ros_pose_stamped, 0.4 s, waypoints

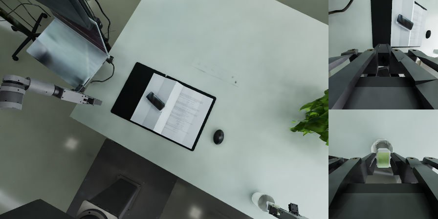R 302 -656 162, 0 0 -100, 17 -98 0, 30. L 376 257 172, 21 -44 -88, 1 -89 45, 0. Camera 328 -112 1084, 16 8 -98, 44 -90 0
right_pose: {position: {x: 0.3020, y: -0.6561, z: 0.1619}, orientation: {x: 0.996, y: 0.087, z: -0.001, w: 0.002}}
right_gripper: {position: 0.0296}
left_pose: {position: {x: 0.3759, y: 0.2572, z: 0.1722}, orientation: {x: 0.968, y: 0.030, z: 0.099, w: 0.229}}
left_gripper: {position: 0.0000}

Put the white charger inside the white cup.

right_pose: {position: {x: 0.3098, y: -0.6472, z: 0.1286}, orientation: {x: 0.996, y: 0.087, z: 0.000, w: 0.001}}
right_gripper: {position: 0.0000}
left_pose: {position: {x: 0.3793, y: 0.2590, z: 0.1729}, orientation: {x: 0.966, y: 0.029, z: 0.106, w: 0.235}}
